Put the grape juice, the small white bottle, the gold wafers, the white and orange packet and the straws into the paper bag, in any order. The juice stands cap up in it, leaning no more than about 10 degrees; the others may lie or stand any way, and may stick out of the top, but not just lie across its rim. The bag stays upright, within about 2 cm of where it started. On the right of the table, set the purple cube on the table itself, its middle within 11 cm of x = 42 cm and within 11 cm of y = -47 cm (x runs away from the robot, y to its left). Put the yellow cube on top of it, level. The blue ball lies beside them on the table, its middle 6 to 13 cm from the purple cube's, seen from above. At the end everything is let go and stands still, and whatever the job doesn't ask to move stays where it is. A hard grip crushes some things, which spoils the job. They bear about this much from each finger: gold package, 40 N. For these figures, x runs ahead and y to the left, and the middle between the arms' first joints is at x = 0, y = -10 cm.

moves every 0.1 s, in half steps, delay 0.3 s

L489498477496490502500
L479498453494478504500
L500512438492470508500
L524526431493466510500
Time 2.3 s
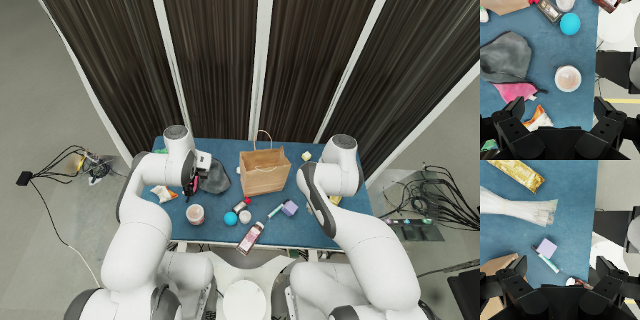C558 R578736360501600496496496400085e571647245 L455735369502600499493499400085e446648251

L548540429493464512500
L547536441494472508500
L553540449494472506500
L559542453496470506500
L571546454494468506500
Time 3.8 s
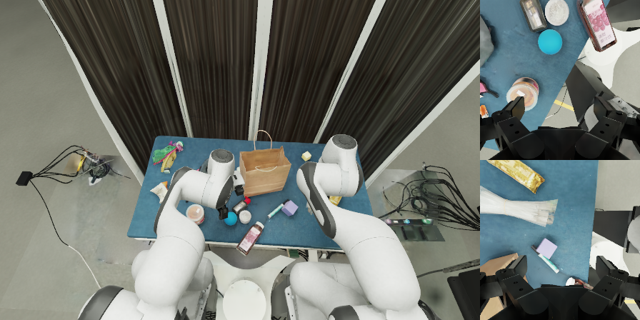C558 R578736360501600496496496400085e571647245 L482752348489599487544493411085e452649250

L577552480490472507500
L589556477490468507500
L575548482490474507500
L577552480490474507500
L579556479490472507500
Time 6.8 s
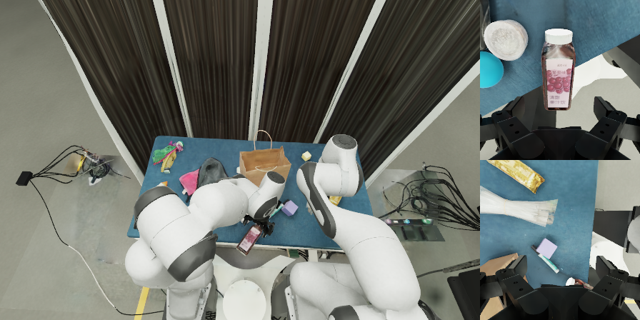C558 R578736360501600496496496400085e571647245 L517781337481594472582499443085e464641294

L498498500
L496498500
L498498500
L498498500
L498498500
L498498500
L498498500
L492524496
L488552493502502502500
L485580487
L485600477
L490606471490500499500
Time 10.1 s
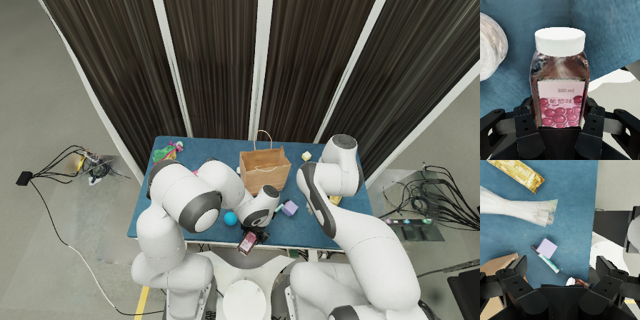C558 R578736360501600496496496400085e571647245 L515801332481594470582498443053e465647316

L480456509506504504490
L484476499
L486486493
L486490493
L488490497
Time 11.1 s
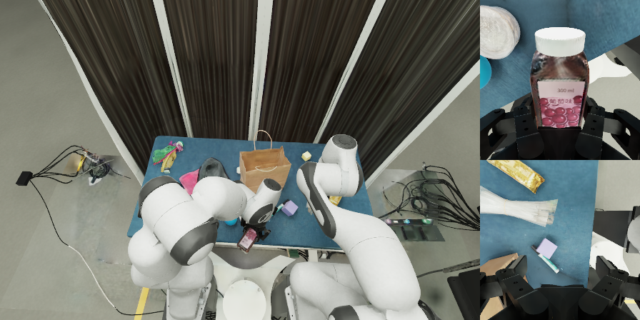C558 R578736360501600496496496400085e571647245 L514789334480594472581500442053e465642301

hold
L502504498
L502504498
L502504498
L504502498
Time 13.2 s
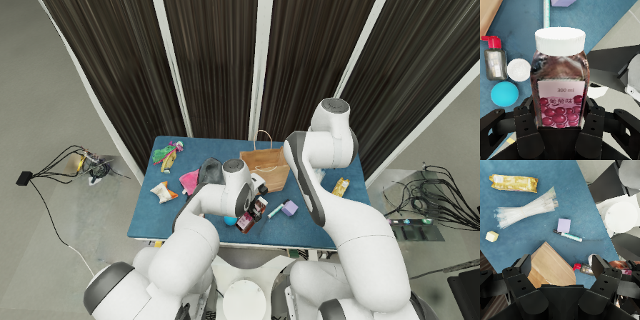C558 R560702373503600502442503419075e565645252 L513752347526596489561475424053e450647254

R421450583492550506500 L492414569524512461490
R430458572492542506500 L498426564520510467490
R432464570492540506500 L502430570522510469490
R430466568494542504500 L504434576522510469490
R436468566494538504500 L506440576520508471490
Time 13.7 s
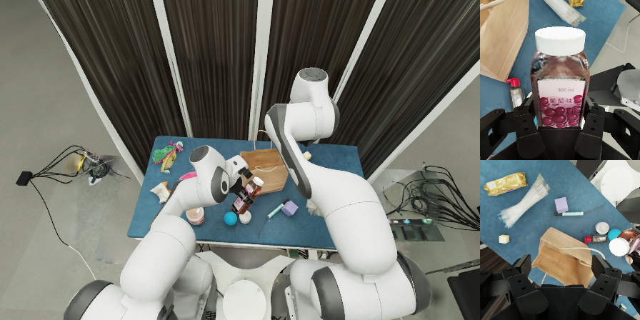C558 R545691387502600502419503442075e564641268 L509736360550586499546473415053e444649250

R440474564494536502500 L507446584520508471490e493474558
R445480561494534500500 L509452594520508471490e496470574
R455484557494530500500 L511460594518508473490
R461496554494528498500 L514466601518506473490
R465506550494526498500 L520468607518506473490
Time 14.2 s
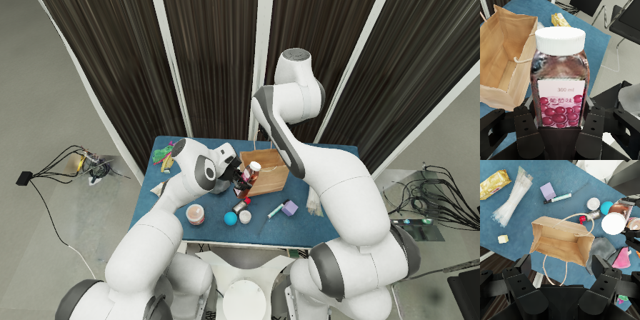C558 R533685396499600502407500462075e564640281 L509723371567574508535478409053e441647254

R470512544496524498500 L522474603519506475490
R480512531496516498500 L532480604519506475490
R489508523496510498500 L538484606521506475490
R495504516 L537490594519504479490
R497502512 L543500584517504481490
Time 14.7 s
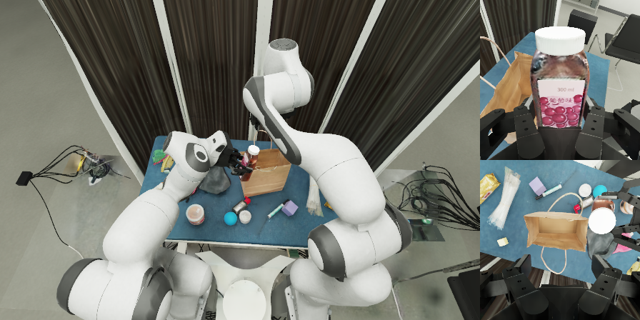C558 R526685403499600501403499477075e565641290 L511716386580558514527486405053e441643266

R496502508 L546506571515502483490
R498502508 L546510562513502485490
R496504508 L537510550509500489490
R496504506 L532510542508500492490
R498502506 L528508536506500492490
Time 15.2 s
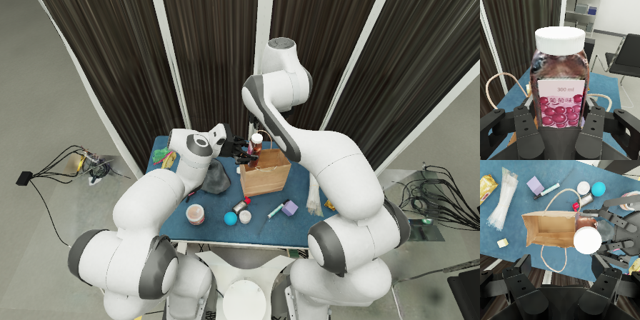C558 R526685404500600501402500479075e565641293 L518714398588544518522494403053e442640279

L524508531506500494490
L524508527504500494490
R500498496 L523510525504500494490
R500498496 L523510525504500494490
R500500496 L523510525504500494490
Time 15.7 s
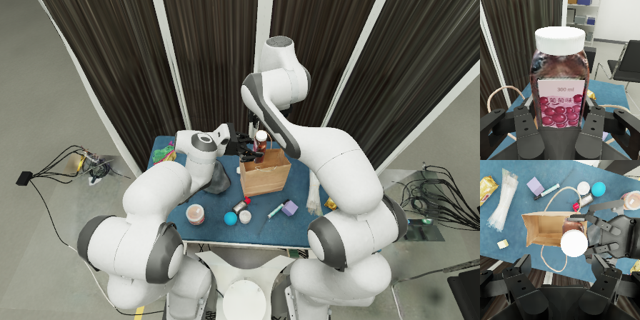C558 R526686405500600499402500479075e566642295 L523715402591538519521499402053e445640285

R502500496 L517508521
R502500496 L513508519
R502500496 L509506518
R502500496 L507504516
R502500496 L507504514
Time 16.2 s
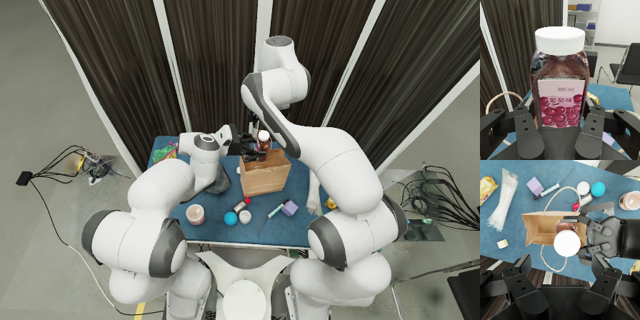C558 R525686405500600499402500479075e566642295 L525716403592535520521501402053e446640288

R502500496 L507504514
R504500496 L507504512
R504500496 L507504510
R504500496 L504502506
R504500496
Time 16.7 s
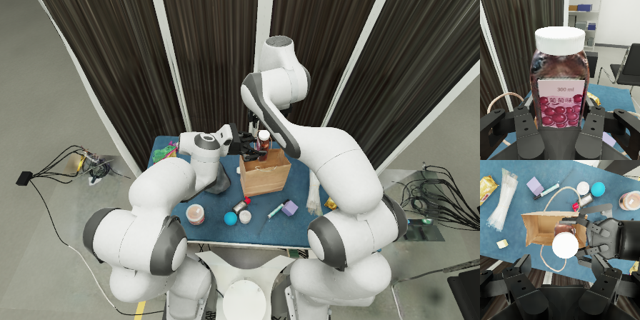C558 R525686405500600499402500479075e566642295 L526716404592534521522501402053e446640289

R504500496
R504502496 L498496496
R504502498 L498496496
L498498496
L498498496
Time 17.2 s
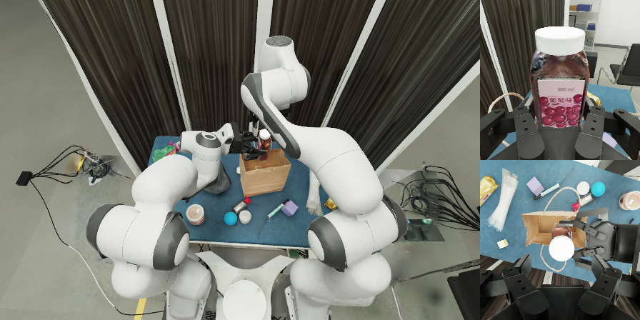C558 R525685405500600500402500479075e566642295 L526717405592534520521500402053e447640291

L498498496
L498498496
L498498496
L498498496
L498498496
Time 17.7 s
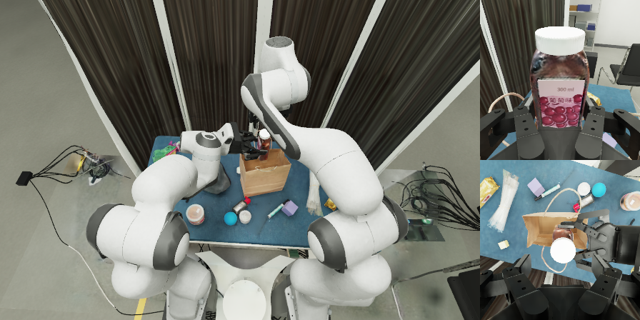C558 R526686405500600499402500479075e565641294 L526717405592534520521500402053e447640291

R496524500 L498498496
R492550500 L498498496
R492568500 L498498496
R492578498 L498498496
R494564496 L498498496
R494546494 L498498496
R494526494 L498498496
R492514494 L498498496
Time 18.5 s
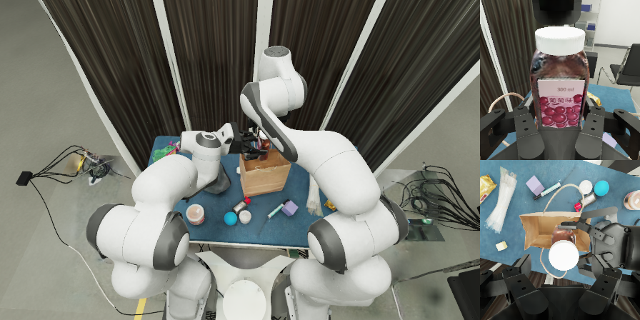C558 R526696405501600499402501480075e565641294 L526717405592534520521500402053e447640291

R492504496 L498500496
R492502498
R492500498502498504460
R492502500502498504460
R492502500500498504460
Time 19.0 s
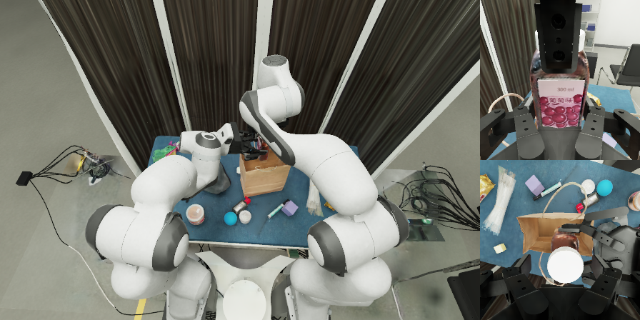C558 R526700405502600499402502480075e565641292 L526717405592534520521500402053e446640290

R492500498500498504460
R492500500500498504460
R498502502500498504462
R498502502500498504462
R498502502500498504462
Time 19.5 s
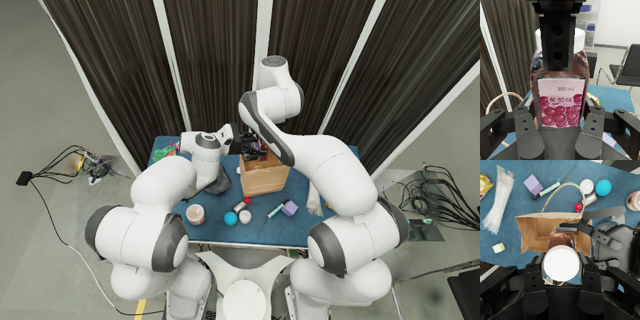C558 R525700404501600500402501479038e565641292 L526717404592534520521500402053e446640290

L498498502500500500528
L498498502500500500528
L500498502500500500528
L500500502500500500520
R494492498 L474498493498500502507
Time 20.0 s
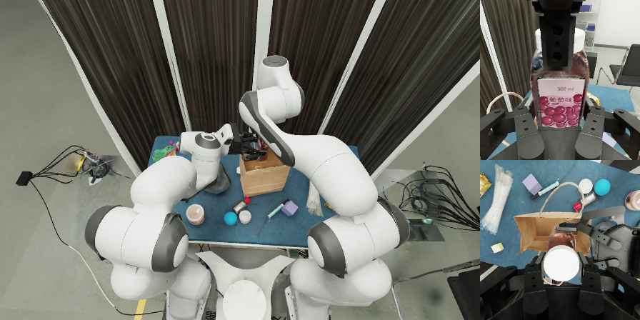C558 R525700404500600500402500479038e565641292 L526716405592534520521500402060e446640290

R492486498 L447492487
R492486498 L441490483
R494486500 L424486474
R494490500 L418484465496502504500
R496494500 L412482461494504504500
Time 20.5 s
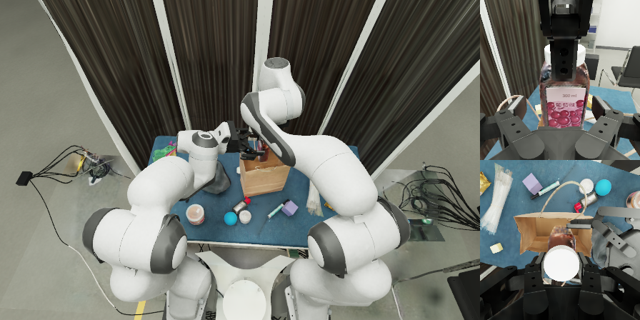C558 R526701404500600499402500479038e565641292 L522713406592532522522502403080e445640287

L430490464494504504500
L428512474494504508473
L427538482495506512473
L433550490493506512475
R498504502498500504490 L446572503493508514491
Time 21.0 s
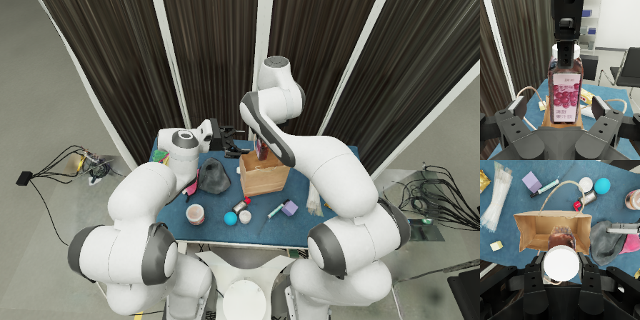C558 R525700405500600501402500478038e565641291 L507707403592532522522502402078e441640281

R496506504497500510490 L461592516493510516500
R494508504497500514490 L473610526495512518500
R500508506497500512490 L484606529495512516500
R504510508499500512490 L488600533495512516500
R505512510499500510490 L490590533497512514500
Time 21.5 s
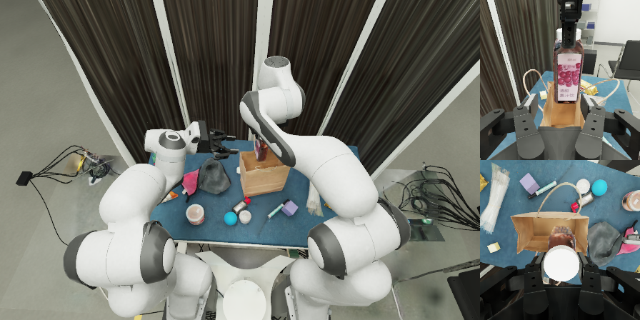C558 R523700404496600499402496478038e565641291 L497714402591536520520502402053e440640282

R504512508499500510490 L490580531497510514500
R504514508498500508490 L490572527497510514500
R504516508500500506490 L489564525497510512500
R504516508500500506490 L491556521499510512500
R505516510 L491552517499510510500
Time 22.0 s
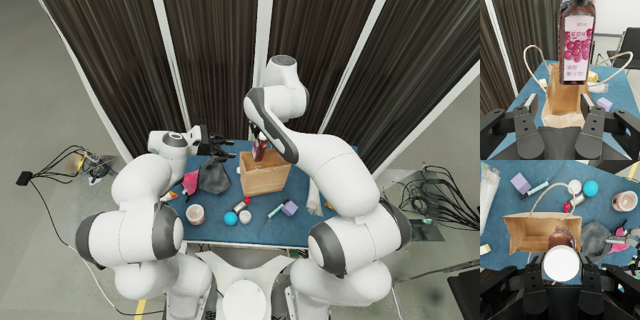C558 R523700404490599497403490479038e565641291 L495726406590540517518502402053e443640292

R505514510 L491552515499508510500
R507514512500500506490 L491552513497508510500
R505514512 L491552515497508510500
R507514510 L493546512497508510500
R504510508 L495542510498508508500
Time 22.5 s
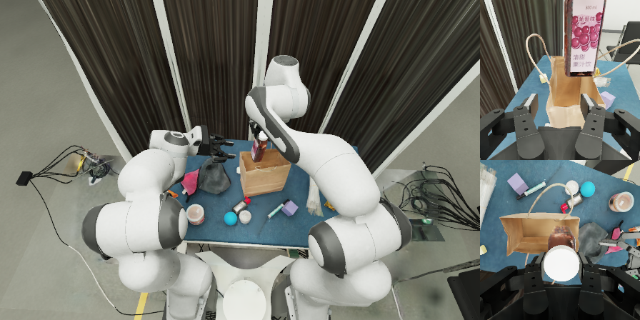C558 R523700404488599497403488479038e566641291 L495730408589542516516502401053e444640297

R500506502 L494536508498508508500
L494534506498508508500
R496498498 L494532506498508508500
R498496498 L494532506496508508500
R498496498 L494530506496506506500
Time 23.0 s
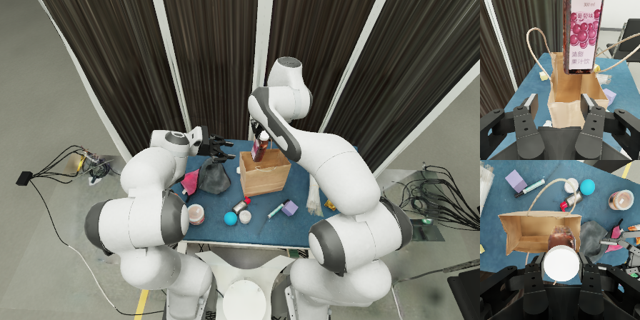C558 R524702405486599496403486479038e566641292 L494732409589543515516502401053e445641299

R498496498 L496522506498504504500
R498496498 L498512504
R498496498
R498496498 L500496498
R498496498 L502492496
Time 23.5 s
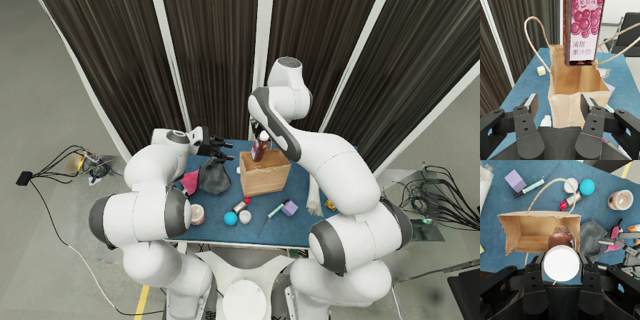C558 R524702405486599496403486479038e566641292 L494737410588546512513501401053e446641303

R498496498 L502492496
L502494496
L502494496
L502494496
L502494496
L502494496
L502494496
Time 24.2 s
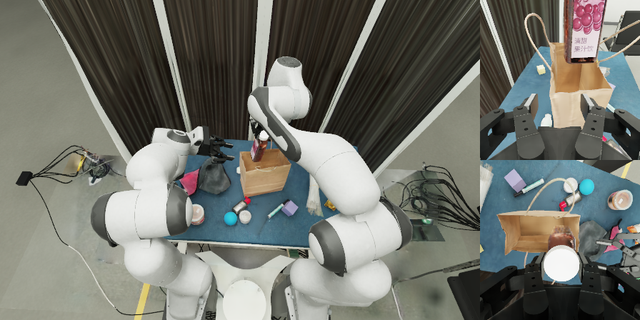C558 R523702405486599497403486478038e566641292 L494737411588546512512501401053e446641304

L500494496
L500496494
R502502498 L498526504498502504500
L495558514498504506500
R502504498 L491586527499506510500
R502504498 L492588531499506510500
R502506498 L490602543497508512500
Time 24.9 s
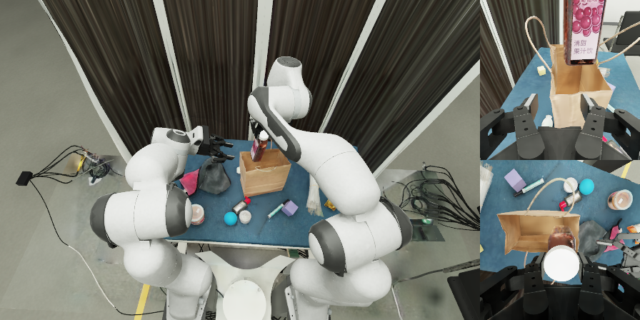C558 R523702405486599497403486478038e566641292 L494737410588546511512502401053e447642305

R502508498 L489608553497508512500
R502508498 L489614559499510514500
R502508498 L491598553499508512500
R502526498 L495602552499508512500
R502542498 L497604552499510510500
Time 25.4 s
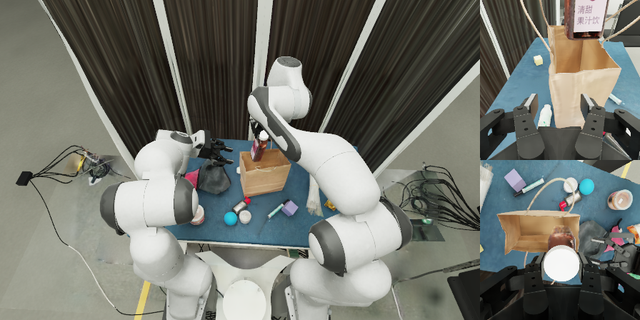C558 R523702405486599497403486478038e566641292 L492749413586551508508502400053e449644313

R502558500 L499610554499510512500
R500552502 L501596548499508510500
R498562502 L503602548499510510500
R498570502 L503608550499510510500
R498566502 L503596546501508510500
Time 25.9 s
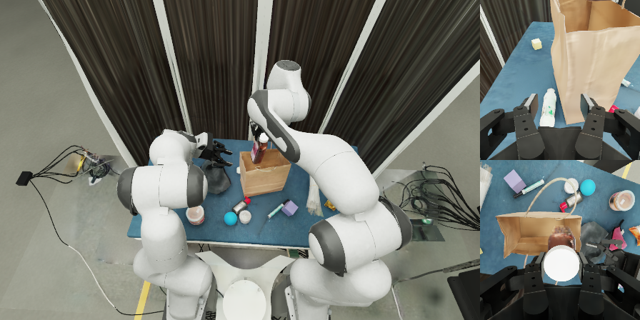C558 R524708405486599496403486479038e566641292 L492765418583556503503501400053e454651327

R498580502 L508600544501508510500
R496588502 L512604539501508510500
R496600504 L512582533500508508500
R494608504 L508562530500504506500
R494612506 L503542526
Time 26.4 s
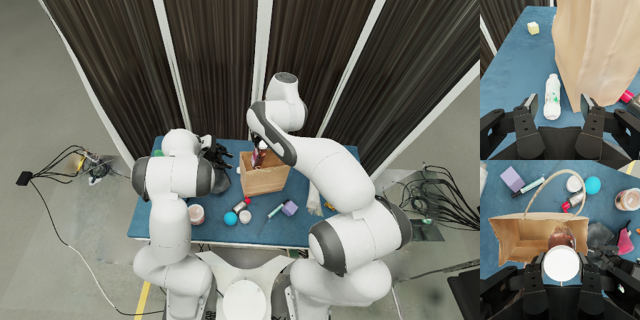C558 R524718404487599496403486480038e566641292 L493777422580560499499500400053e457657336

R492614506 L499530522
R492614508 L499524518
R490614509 L499524516
R488614509 L501524514
R486612507 L503520512
